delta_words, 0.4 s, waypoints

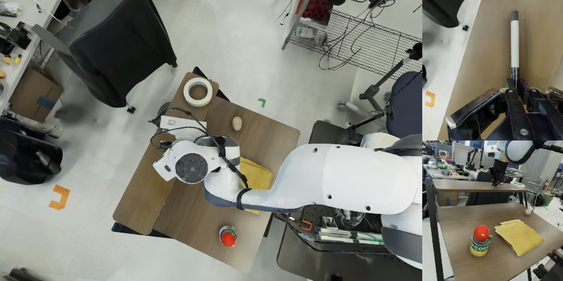R -123 798 170, -24 90 36, 96 28 -6, 12. Camera 949, 0 97 22, 100 0 0

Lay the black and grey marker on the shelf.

R open 17
